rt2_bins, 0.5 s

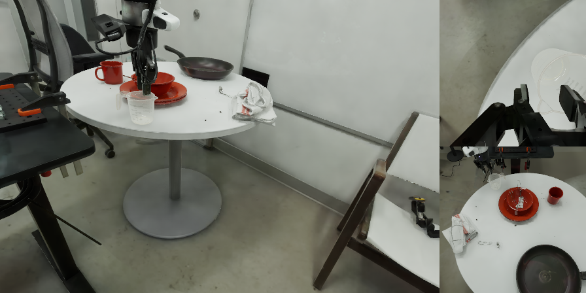R 387 -195 122, 2 8 -100, 26 96 8, 40. Camera 19 -754 353, 69 50 -53, 64 -76 11

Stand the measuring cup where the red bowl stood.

0 128 129 100 128 128 128 143
